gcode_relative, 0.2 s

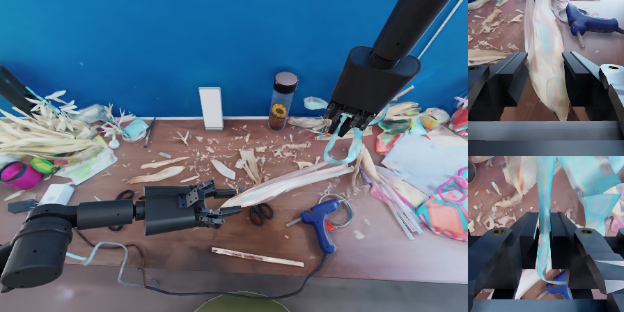R 578 -218 167, 18 -9 -98, -43 -90 0, 10. L 421 35 72, 29 -84 -46, -95 -32 0, 32. Camera 244 6 541, 55 6 -83, 5 -100 -4

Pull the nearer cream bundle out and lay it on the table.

T1 G91 G1 X0.0 Y0.0 Z0.0 A0.0 B0.0 C0.0 S5.3
T2 G91 G1 X-0.8 Y11.3 Z-0.1 A0.0 B-0.2 C-1.9 S28.8
